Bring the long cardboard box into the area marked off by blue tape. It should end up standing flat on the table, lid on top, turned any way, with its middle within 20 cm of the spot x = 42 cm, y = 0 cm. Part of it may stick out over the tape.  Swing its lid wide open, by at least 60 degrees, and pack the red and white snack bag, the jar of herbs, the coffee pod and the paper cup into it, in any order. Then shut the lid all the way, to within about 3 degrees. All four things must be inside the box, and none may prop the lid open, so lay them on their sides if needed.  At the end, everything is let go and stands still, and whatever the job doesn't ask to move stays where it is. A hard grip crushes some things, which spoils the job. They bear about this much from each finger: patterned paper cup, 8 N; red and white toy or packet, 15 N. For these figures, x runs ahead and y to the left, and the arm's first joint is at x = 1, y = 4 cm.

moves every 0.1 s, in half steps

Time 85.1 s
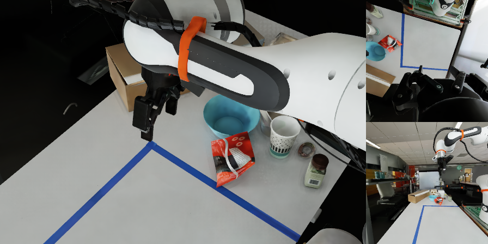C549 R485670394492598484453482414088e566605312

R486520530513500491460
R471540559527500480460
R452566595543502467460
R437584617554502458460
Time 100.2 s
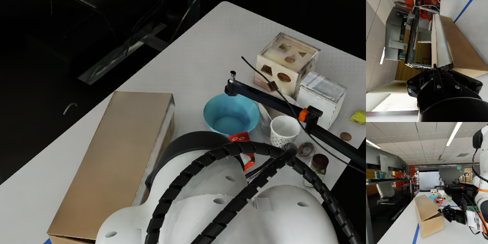C549 R454741377464510593518598496003e502616315

R500506500
R501506502
R501504502
hold
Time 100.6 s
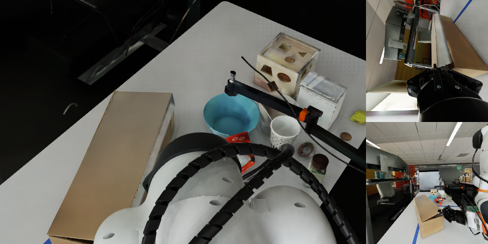C549 R453741377463510593518598496003e502617315

hold
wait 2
R507480500496498483497
R510460501494494468497
R513438499490490447497
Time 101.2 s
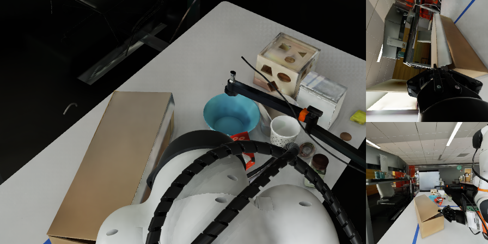C549 R453741377464513592525597496003e506615316

R518418498487488435497
R517404496487484428497
R520404494487482425497
R521412491489482424497
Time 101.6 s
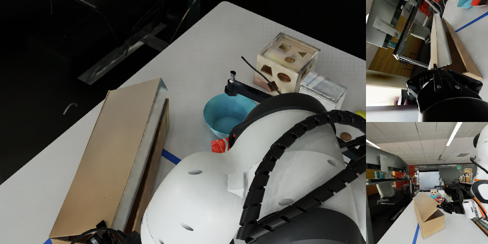C549 R451730378466530589555583493004e529605321

R518418491489482424497
R509428487492484424497
R499436487493482423497
R487446487494482425497
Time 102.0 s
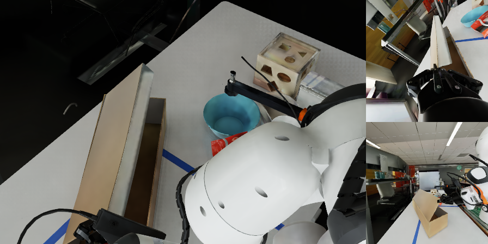C549 R451720376474545586582557496004e548603323

R477454486494482425497
R469464485497482426497
R463474479497482426497
R457484473499482425497
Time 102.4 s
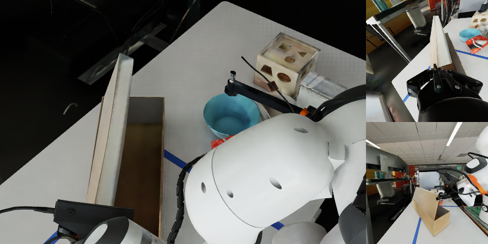C549 R448715376483552583596529501004e550603323

R452492469502484425497
R451504468504484426497
R449512466506486427497
R459516469506488436497
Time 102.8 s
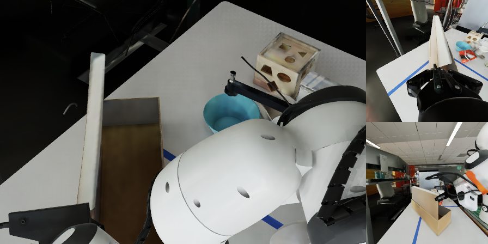C549 R442713372496555583599492510004e539603322

R469520475506492446497
R483518480503496465497
R496516486501500476497
R504514488499500484497
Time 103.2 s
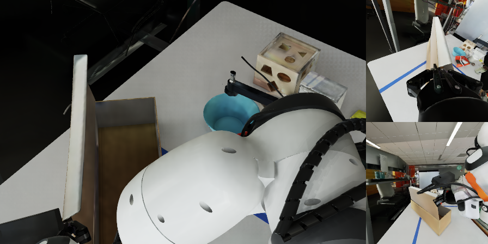C549 R437713371501553585596477513004e531604320

R510514489498502489497
R512514490498502489497
R512514490497502492497
R512514490497502492497
